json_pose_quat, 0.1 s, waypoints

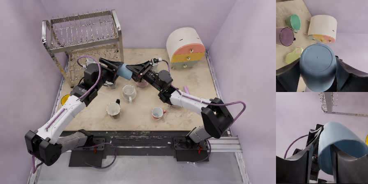R 313 57 337, 61 77 16, 8 15 -99, 34. L 331 109 315, 89 -35 -30, 21 -28 94, 63. Camera -169 15 954, 49 -1 -87, 0 -100 1
{"right": {"position": [0.313, 0.057, 0.337], "rotation": [0.725, -0.607, 0.223, -0.239], "gripper": 0.034}, "left": {"position": [0.331, 0.109, 0.315], "rotation": [0.455, 0.708, 0.388, 0.376], "gripper": 0.063}}

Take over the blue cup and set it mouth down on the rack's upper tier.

{"right": {"position": [0.303, 0.042, 0.337], "rotation": [0.725, -0.607, 0.221, -0.238], "gripper": 0.036}, "left": {"position": [0.329, 0.109, 0.319], "rotation": [0.455, 0.707, 0.389, 0.377], "gripper": 0.022}}
